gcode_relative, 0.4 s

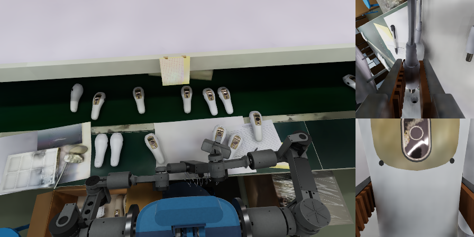R 376 -195 95, 47 -21 -85, -41 -91 0, 51. L 270 -152 76, 13 -85 -52, 36 53 -77, 9. Camera 22 14 1124, 46 -1 -89, -6 -100 -2

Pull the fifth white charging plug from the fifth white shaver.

T1 G91 G1 X0.0 Y0.0 Z0.0 A0.0 B0.0 C0.0 S9.8
T2 G91 G1 X3.9 Y-14.1 Z-42.2 A13.0 B-1.2 C0.0 S0.0
